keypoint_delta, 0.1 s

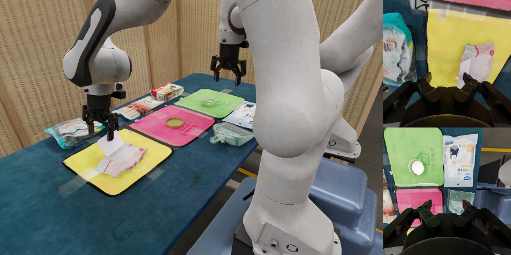R 144 332 935, 0 100 0, 81 0 -59, 85. L -319 449 712, -10 98 -14, 88 2 -48, 85. Camera 520, 0 50 86, 100 0 0

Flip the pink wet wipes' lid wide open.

R500500500497500503504500498 L499491497509498495502503501
